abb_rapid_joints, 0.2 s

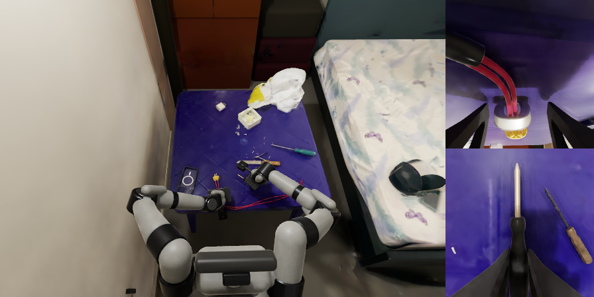R joints -38 40 -54 -99 37 62 -12, 447 -133 23, 17 19 -97, 76 -65 1, 17. L joints -62 28 -103 -101 -63 18 -57, 393 34 18, 48 8 -87, -15 99 0, 55. Camera -81 36 1211, 53 -2 -85, -3 -100 1
T_ROB_R: MoveAbsJ [-37.5,40.3,-53.9,-99.0,37.1,61.8,-12.3], vmax, fine, tool0;
T_ROB_R: g_MoveTo 16.7;
T_ROB_L: MoveAbsJ [-62.5,28.2,-103.5,-101.2,-63.2,18.3,-57.2], vmax, fine, tool0;
T_ROB_L: g_MoveTo 54.8;

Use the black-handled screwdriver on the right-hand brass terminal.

T_ROB_R: MoveAbsJ [-37.1,40.7,-54.0,-98.4,36.9,61.1,-12.8], vmax, fine, tool0;
T_ROB_R: g_MoveTo 0.0;
T_ROB_L: MoveAbsJ [-62.1,28.0,-103.3,-100.8,-63.3,18.1,-56.7], vmax, fine, tool0;
T_ROB_L: g_MoveTo 56.3;
